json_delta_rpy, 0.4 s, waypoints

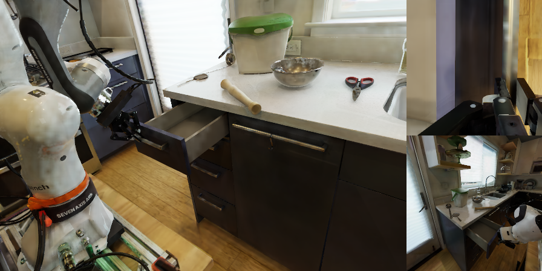R 320 184 -70, 44 -26 -86, -89 0 -45, 13. Camera -84 -563 374, 61 61 -51, 65 -75 -13

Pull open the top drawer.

{"arm": {"position": {"x": -39.8, "y": 1.6, "z": -8.8}, "rotation": {"roll": 0.4, "pitch": 1.8, "yaw": -0.5}, "grip": 0.00}}
